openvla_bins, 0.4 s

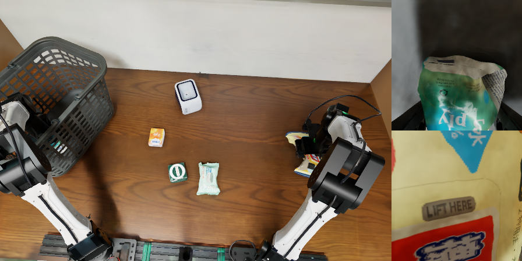R 429 94 879, 6 49 87, 100 -1 -6, 85. L -518 53 874, 1 47 88, 81 -52 27, 49. Camera 847, 1 -48 -88

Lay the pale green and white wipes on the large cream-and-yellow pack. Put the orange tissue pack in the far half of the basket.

128 128 128 128 128 128 255 127 129 128 127 127 127 234
